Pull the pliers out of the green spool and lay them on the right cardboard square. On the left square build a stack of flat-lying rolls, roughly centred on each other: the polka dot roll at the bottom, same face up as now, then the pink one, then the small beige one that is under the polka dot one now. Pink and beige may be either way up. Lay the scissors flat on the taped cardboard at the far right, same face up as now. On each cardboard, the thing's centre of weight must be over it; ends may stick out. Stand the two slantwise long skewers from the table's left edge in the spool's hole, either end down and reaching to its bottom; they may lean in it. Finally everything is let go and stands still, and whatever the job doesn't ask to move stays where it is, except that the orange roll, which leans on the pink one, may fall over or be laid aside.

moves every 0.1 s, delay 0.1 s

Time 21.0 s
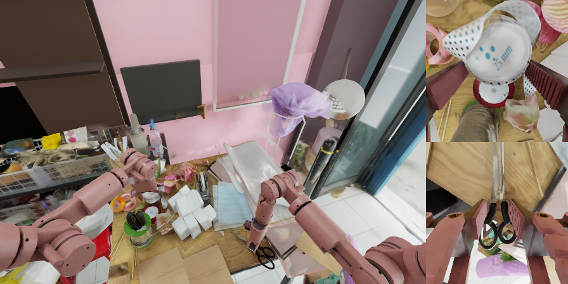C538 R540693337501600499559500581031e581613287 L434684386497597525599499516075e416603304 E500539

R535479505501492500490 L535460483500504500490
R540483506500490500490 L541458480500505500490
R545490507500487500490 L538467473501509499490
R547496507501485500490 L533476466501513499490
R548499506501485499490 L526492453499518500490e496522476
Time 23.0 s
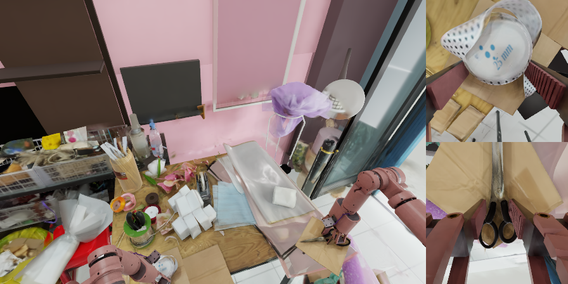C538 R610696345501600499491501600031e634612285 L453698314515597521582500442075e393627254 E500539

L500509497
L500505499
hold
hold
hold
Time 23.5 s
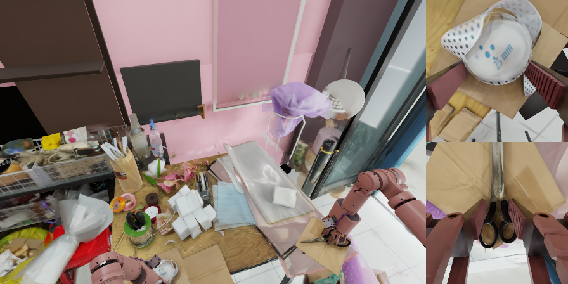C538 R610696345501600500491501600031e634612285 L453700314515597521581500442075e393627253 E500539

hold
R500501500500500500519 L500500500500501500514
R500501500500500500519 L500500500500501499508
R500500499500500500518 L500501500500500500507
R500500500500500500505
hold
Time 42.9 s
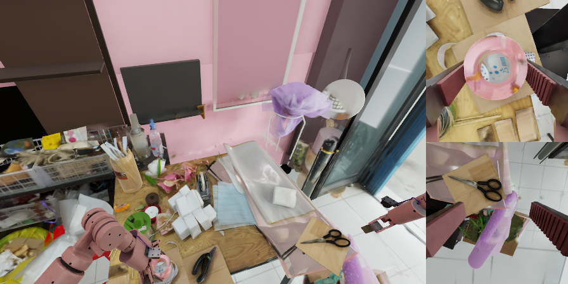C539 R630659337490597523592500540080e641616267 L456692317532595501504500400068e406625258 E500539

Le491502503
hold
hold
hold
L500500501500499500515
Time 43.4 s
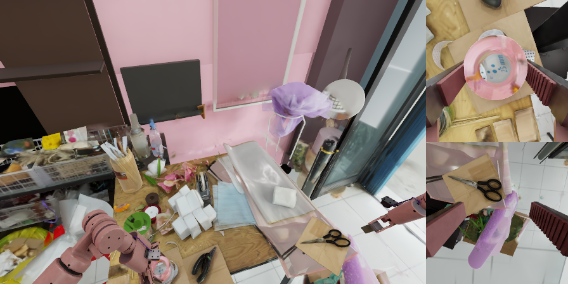C539 R630659337490597523592500540080e641616267 L456693317532595501504500400068e404626258 E500539

L499500501500499500515
L500500500500500500513
hold
hold
hold
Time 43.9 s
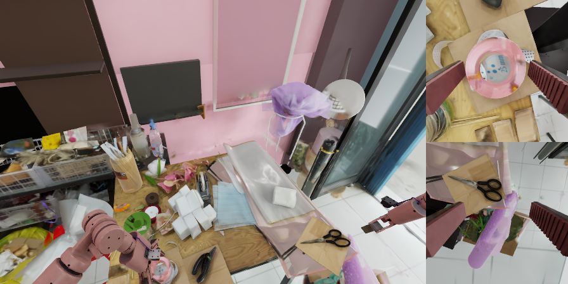C539 R630659337490597523592500540080e641616267 L456693317532595501504500400081e404626258 E500539

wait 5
L499497500
L498493500
L496484501
L494477501
L493474509501497500500
L491473516501495500500e496499519
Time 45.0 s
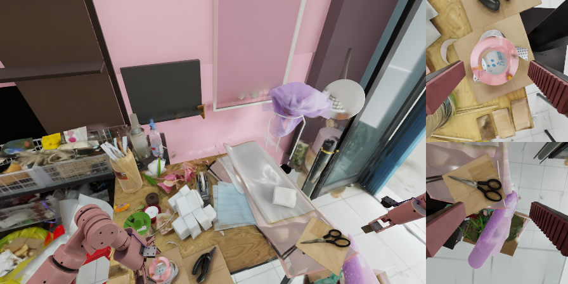C539 R630659337490597523592500540080e641616267 L453684317531595501505499400081e404625261 E500539

L488473530500491499500e496497527
L485475542501487500500
L486481547502479499500
L486488547501474499500
L485494543501471499500
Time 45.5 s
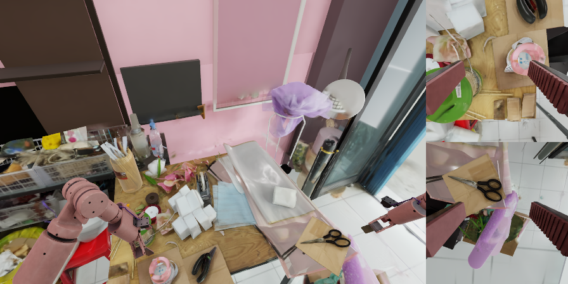C539 R630659337490597523592500540080e641616267 L446673337530595511536500407081e406623271 E500539

L487497542501468499500
L487500540501467499500e507496509
L487499541501467499500e506495512
L485499541501467500500
L487498542501466499500
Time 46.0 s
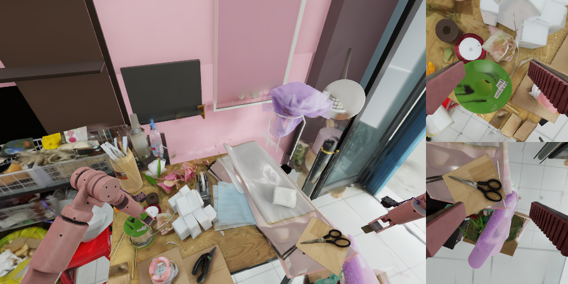C539 R630659337490597523592500540080e641616267 L438673360518594529585500447081e412620278 E500539

L488504540501470499500
L488510538501475500500e498492522
L488519536501482500500e488493524
L487526535501487500500
L488527529500490500500
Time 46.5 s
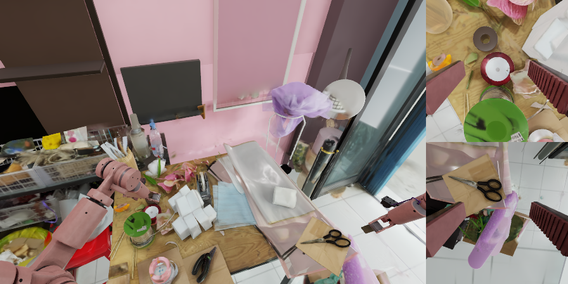C539 R630659337490597523592500540080e641616267 L431681380505593535599500488081e414615288 E500539

L490525526500493500500
L493518518500496500500
L495511511500497500500
L498505506
L499501502
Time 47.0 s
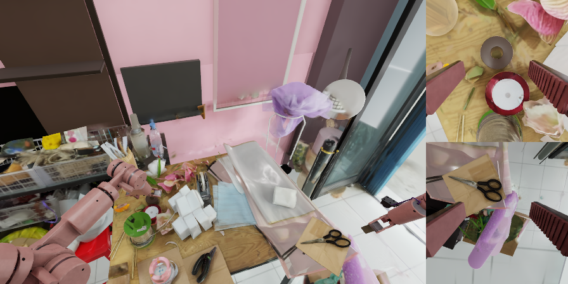C538 R630659337490597523592500540080e641616267 L428689388502593535600500496081e412611295 E500539

hold
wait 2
L500504501
L500507503
L501513506
L501518509
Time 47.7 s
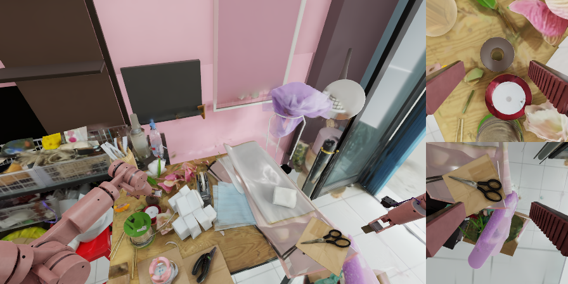C538 R630659337490597523592500540080e641616267 L429692390502593536600499496081e411610297 E500539

L500519510500501501500
L500519510
L500515508
L500511506
L500507504
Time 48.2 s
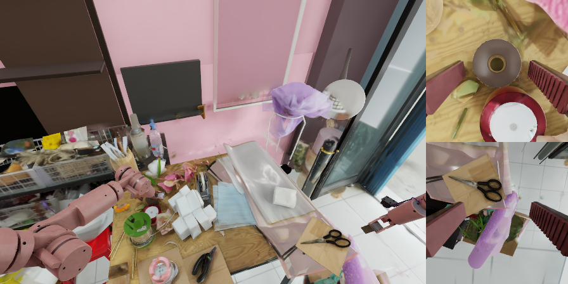C538 R630659337490597523592500540080e641616267 L429702394502593535600500496081e411605303 E500539

L500504503
L500502501500500500466
L500500500500500500466
L500500500500500500475
L500500500500500500490
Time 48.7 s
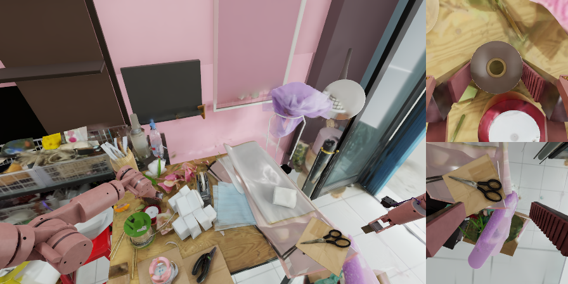C538 R630659337490597523592500540080e641616267 L429702395502593536600500495059e411604305 E500539

L500501500500500500490
L500501500500500500490
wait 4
L500497500
L500493500
L501486499
L501479497
L504469489500501500490
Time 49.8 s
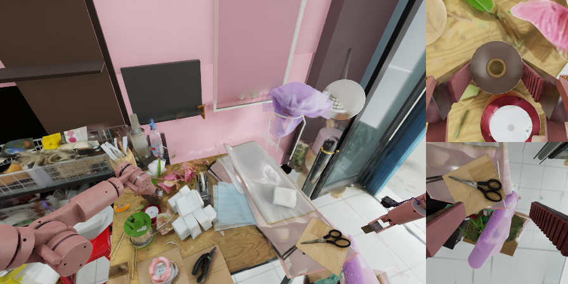C538 R630659337490597523592500540080e641616267 L429695395502593536600500495059e412606302 E500539

L506461483
L509456476500502499490
L511451471500503499490
L513459466500505499490
L515468464501507500490
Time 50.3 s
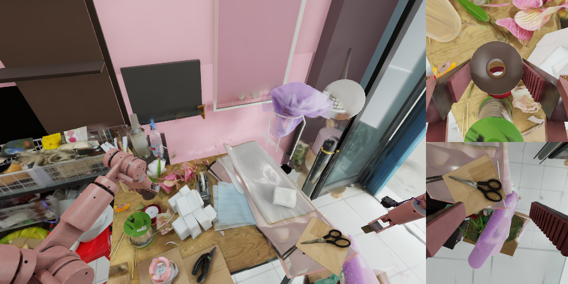C539 R630659337490597523592500540080e641616267 L434672382504593536599500490059e415613291 E500539

L516484456500511500490e497517471
L519496449500514499490e489521467
L519506444500516500490
L521510441500518500490
L520512440499517500490e481517460
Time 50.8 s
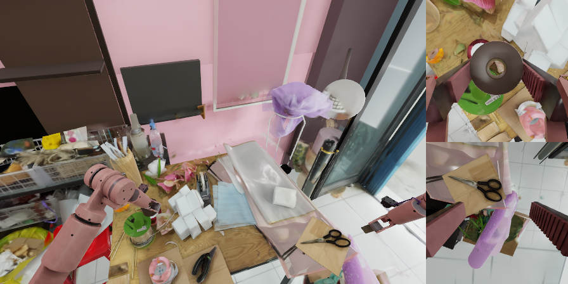C539 R630659337490597523592500540080e641616267 L443668356513593535593500463059e414621273 E500539

L519512441499516500490e476514463
L517514446500514500490
L516515450499511500490
L514517455499507500490
L513519460500504500490
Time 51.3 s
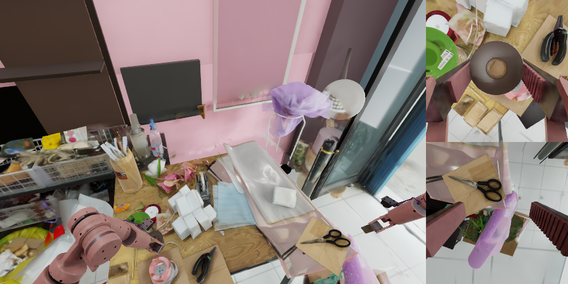C539 R630659337490597523592500540080e641616267 L452675329521593530583500444059e406626255 E500539

L509520468499503501490e483502478
L506520476e484501486
L503517487
L501514493
L500508498
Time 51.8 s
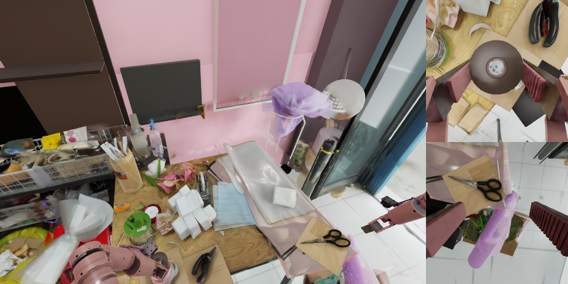C539 R630659337490597523592500540080e641616267 L456683319521593530581500442059e401626245 E500539

L500504499
L500502499
hold
hold
hold
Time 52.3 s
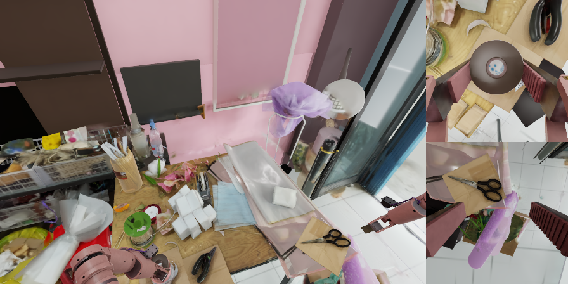C539 R630659337490597523592500540080e641616267 L456685318521593529581500442059e400626245 E500539

hold
L500500500500501499515
L500500500500501499515
L500501500500500500512
hold
hold
